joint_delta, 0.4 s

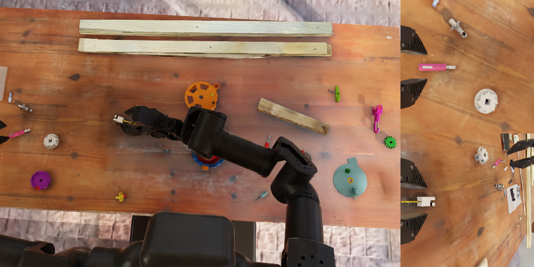R joints -50 -14 71 -94 -45 41 7, 417 246 48, 19 78 -60, 97 -22 1, 40. L joints -98 84 -121 -48 30 -18 -74, 343 652 57, 11 -23 -97, -91 -41 0, 39. Camera 141 -22 1122, 22 2 -97, 7 -100 0

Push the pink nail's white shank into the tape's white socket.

R503536514565523467515500 L539477482529534477528501
